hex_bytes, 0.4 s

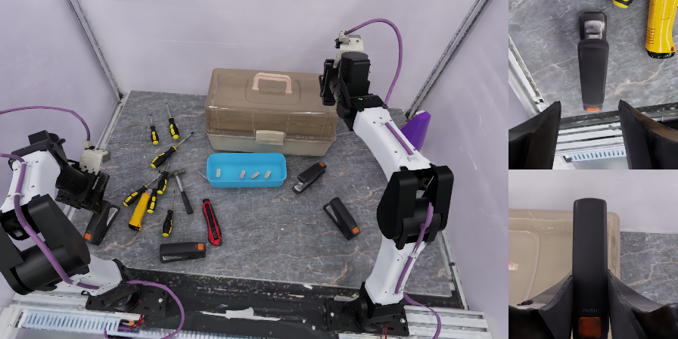R 228 577 685, 1 32 95, 100 2 -2, 29. L -437 742 369, 5 98 22, 96 1 -27, 53. Camera 854, 1 83 55, 100 -1 0

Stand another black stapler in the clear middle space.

7EB7F8815800800800FFF7FA7F38058097F681464D
